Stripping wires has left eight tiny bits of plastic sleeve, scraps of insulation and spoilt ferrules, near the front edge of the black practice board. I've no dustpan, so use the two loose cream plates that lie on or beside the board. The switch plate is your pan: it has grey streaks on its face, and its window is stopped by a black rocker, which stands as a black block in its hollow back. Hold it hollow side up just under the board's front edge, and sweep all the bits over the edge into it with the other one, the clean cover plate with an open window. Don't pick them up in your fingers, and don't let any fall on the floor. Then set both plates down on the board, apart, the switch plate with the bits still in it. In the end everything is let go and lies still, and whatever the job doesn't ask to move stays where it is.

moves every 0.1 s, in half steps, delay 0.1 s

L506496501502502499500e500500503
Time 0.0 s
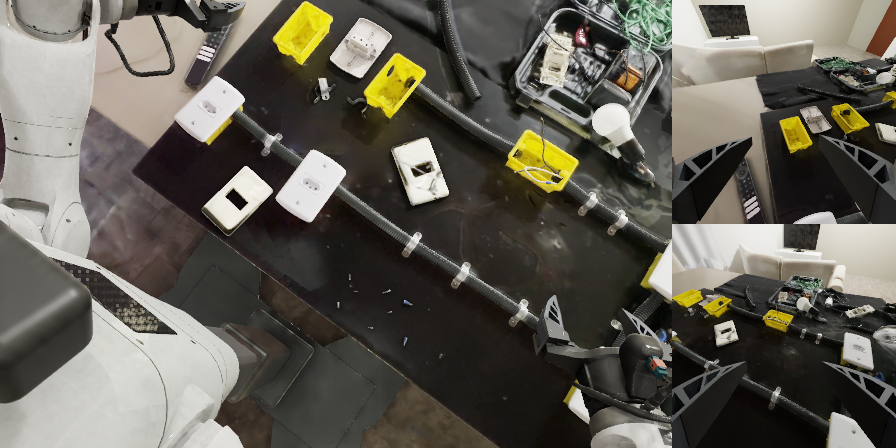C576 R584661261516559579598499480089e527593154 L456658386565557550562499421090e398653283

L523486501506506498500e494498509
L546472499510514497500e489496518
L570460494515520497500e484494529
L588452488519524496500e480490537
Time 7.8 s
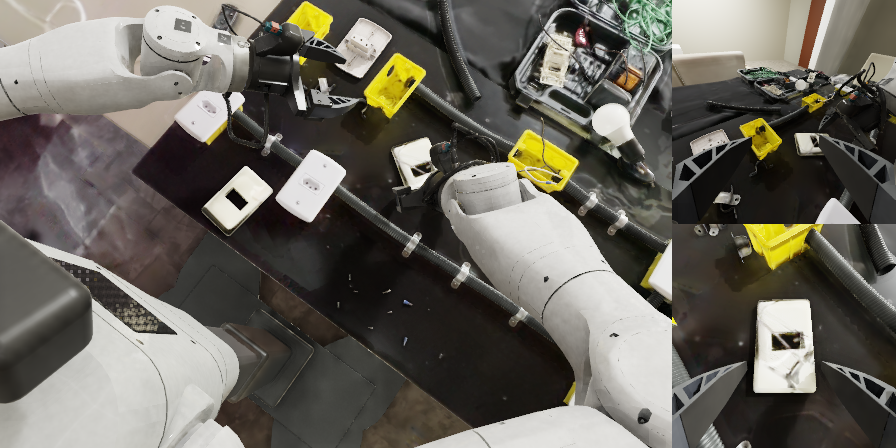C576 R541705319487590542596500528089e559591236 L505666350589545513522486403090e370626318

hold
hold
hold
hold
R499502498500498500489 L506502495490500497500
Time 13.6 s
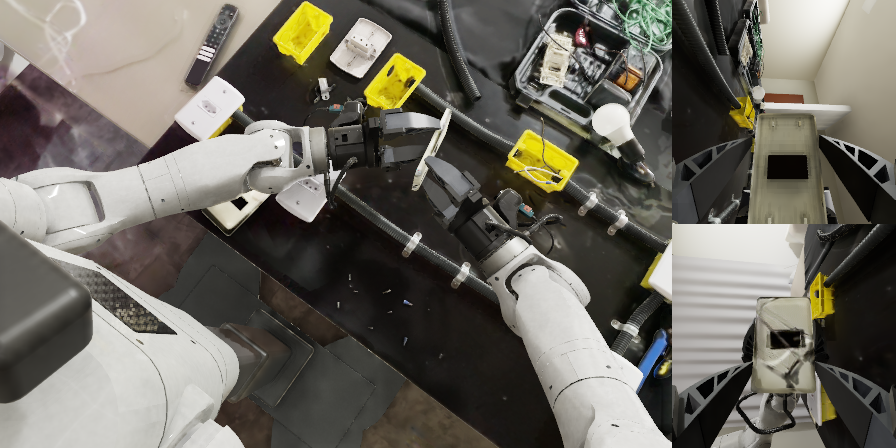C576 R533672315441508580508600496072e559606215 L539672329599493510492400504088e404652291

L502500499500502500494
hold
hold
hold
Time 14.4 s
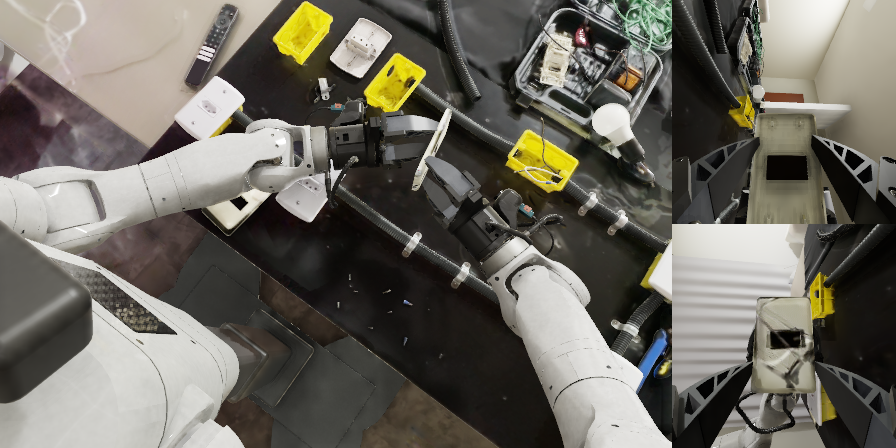C576 R533672315441508580508600496072e559606215 L539672329599493510492400504072e404652292

L500500500500500500484
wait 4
R500500500500500500519
R500500500500500500519
R500500500500500500514
hold
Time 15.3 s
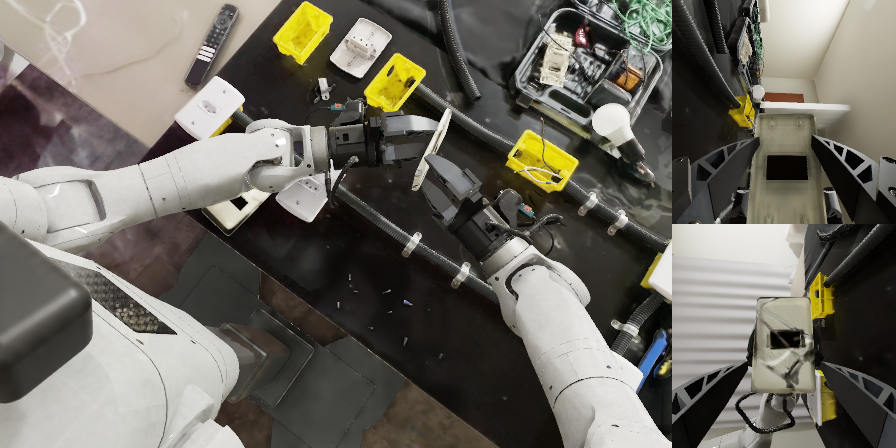C576 R533672315441508580508600496088e559606215 L539672329599493510492400504072e404652292

hold
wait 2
R523498488499500496500
R545496477497500492500
R565500467491502481500 L503506498507500510490
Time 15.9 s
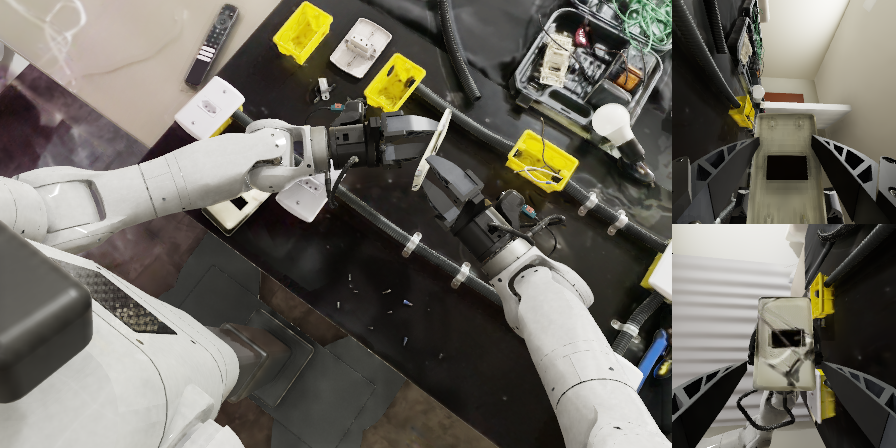C576 R535671313440509580509599496089e559605214 L539672329599493510492400504072e404652292

R567504463488502477500 L504514495513502521490
R550502473491502481500 L504508495509502516490
R537508476489500478500 L505510496511502519490
R533514471484500472500 L507518492518502529490
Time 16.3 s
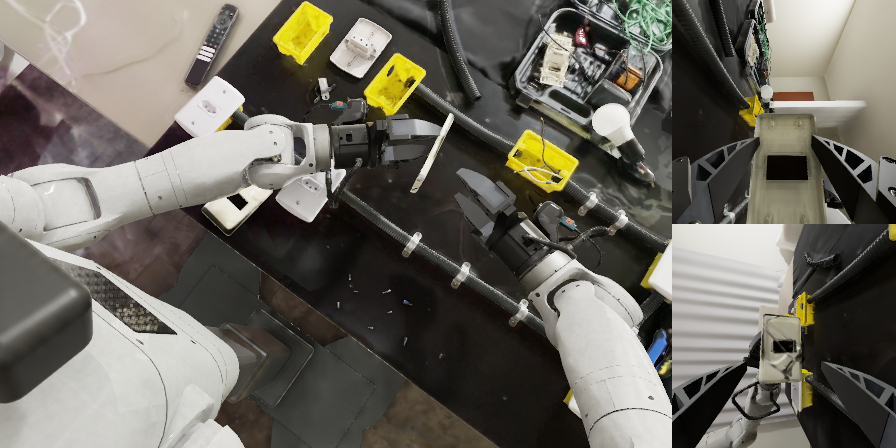C576 R546672308443523579523597489089e560600208 L540675328600504508504400498072e403652293

R538512470484502467500 L508514494520502530490
R532514469485502466500 L507514492520502530490
R530512470485500466500 L508514494520504530490
R532512472484500467500 L510514493520504530490
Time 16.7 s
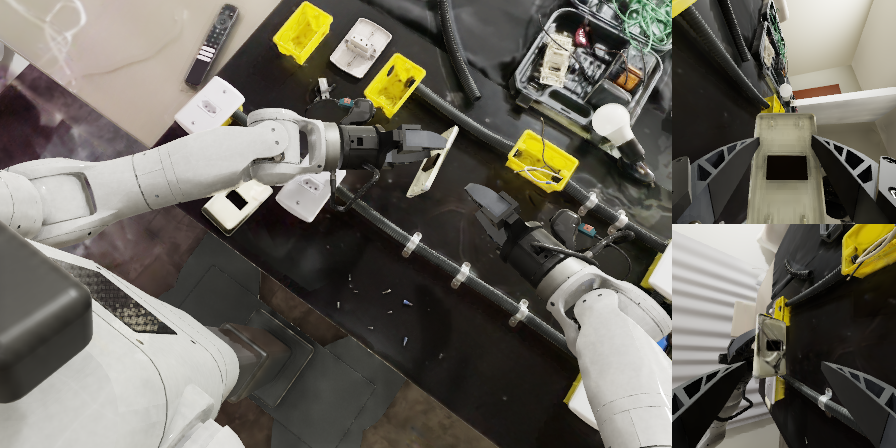C576 R553676302452544576545587478089e560594201 L541680327596526509527405485072e403651295

R530512473484502467500 L511514495521504532490
R529514472484502467500 L511512492518502531490
R530514470484500467500 L513510491520502530490
R532512472485500466500 L513512491520504530490
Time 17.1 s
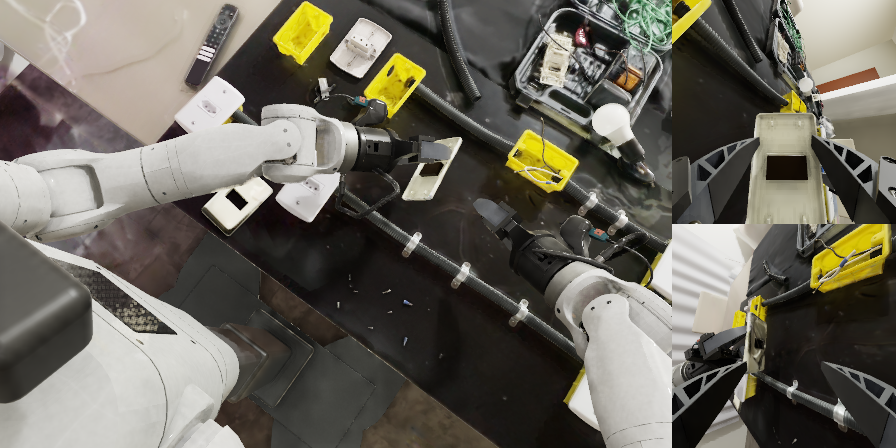C576 R559679296465564569564570467089e559590194 L542685326587547512549417472072e407651298

R530512473485500466500 L513512491520504530490
R530512473484500467500 L512510493520504530490
R530512473484500467500 L513514491518504531490
R530512473484502467500 L512514493518504531490
